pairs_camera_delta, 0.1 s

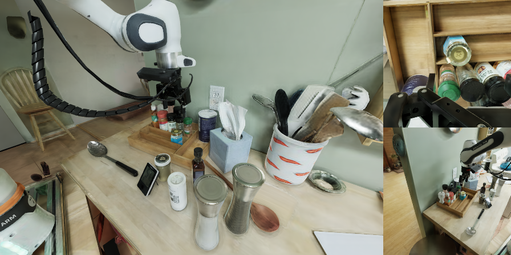R -71 -68 600, 2 86 52, -83 -27 48, 88. Camera 424, -3 -86 -51

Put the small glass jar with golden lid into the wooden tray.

position x=-1 y=+2 z=-5 rotation rx=-0.8 ry=+0.3 rz=-0.2 grip=-1
